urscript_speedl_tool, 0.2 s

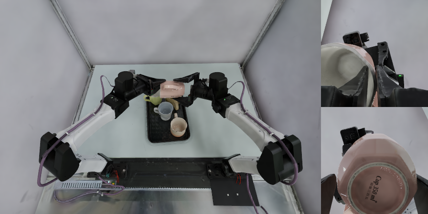R 61 573 435, -82 29 50, 0 86 -51, 86. L -4 544 457, 70 23 68, 3 -95 30, 8. Camera 854, -2 86 51, 100 2 0

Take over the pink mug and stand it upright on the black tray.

speedl(in_tool([-0.004, 0.019, -0.031, -0.09, -0.10, 0.01]), a=5) # right
rq_move(0) # right
speedl(in_tool([0.002, 0.001, -0.001, 0.00, 0.00, 0.00]), a=5) # left
rq_move(255) # left
